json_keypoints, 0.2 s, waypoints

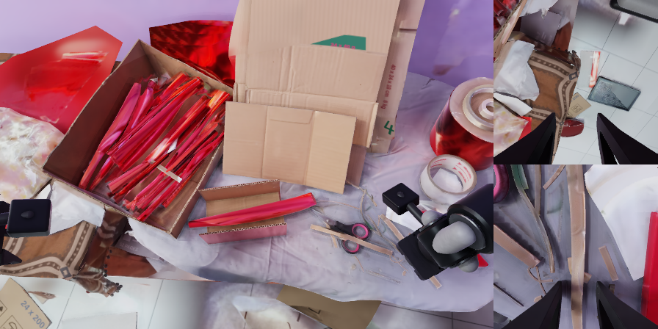R 399 -224 12, 1 0 -100, 55 -84 1, 29. L 336 396 202, 0 0 -100, -97 -24 0, 35. Camera 260 3 664, 42 13 -90, 8 -99 -10
{"right": {"points": [397.8, -223.5, 132.1, 385.7, -203.0, 11.9, 412.7, -244.5, 12.3]}, "left": {"points": [336.0, 396.2, 321.8, 309.3, 389.4, 201.8, 362.9, 402.8, 201.9]}}

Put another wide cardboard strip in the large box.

{"right": {"points": [397.1, -224.7, 131.9, 393.2, -215.3, 11.9, 404.3, -232.0, 11.9]}, "left": {"points": [335.4, 396.8, 321.7, 308.9, 388.9, 201.6, 363.7, 402.5, 201.9]}}
